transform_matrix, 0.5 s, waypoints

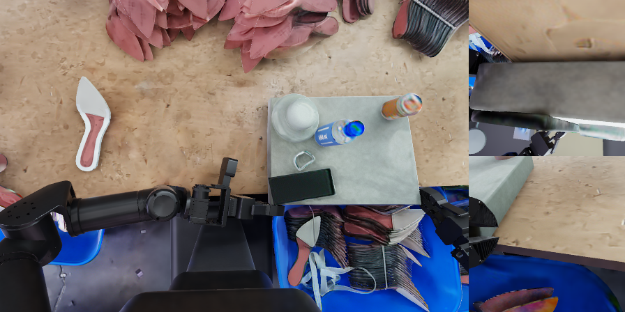R 205 -574 36, 69 21 -69, -69 -11 -72, 11. L 161 -167 19, -15 -93 -32, 0 -33 95, 13. Camera 300 -7 767, 2 -5 -100, -1 -100 5
right matrix: 0.227 -0.686 0.691 0.205 -0.972 -0.112 0.207 -0.574 -0.065 -0.719 -0.692 0.036; gripper: 0.011
left matrix: 0.989 -0.001 -0.150 0.161 -0.142 -0.326 -0.935 -0.167 -0.048 0.945 -0.323 0.019; gripper: 0.013

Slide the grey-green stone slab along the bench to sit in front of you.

right matrix: 0.239 -0.696 0.677 0.198 -0.965 -0.091 0.248 -0.540 -0.111 -0.713 -0.693 0.033
left matrix: 0.993 -0.014 -0.116 0.187 -0.114 -0.328 -0.938 -0.157 -0.025 0.945 -0.327 0.017
